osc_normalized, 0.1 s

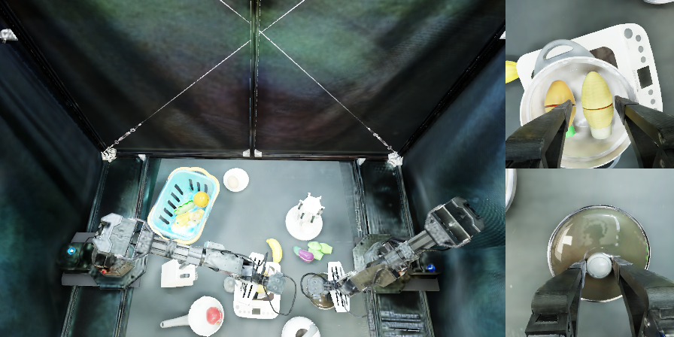R -95 -259 26, -3 27 -96, 100 8 0, 26. L -88 -27 85, -11 -33 -94, -96 30 1, 44. Camera -233 3 1240, 44 0 -90, 1 -100 1

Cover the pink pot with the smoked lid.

[0.000, -0.003, 0.018, 0.000, 0.000, 0.000, 0.44, -0.002, 0.004, 0.010, 0.000, 0.000, 0.000, -0.44]
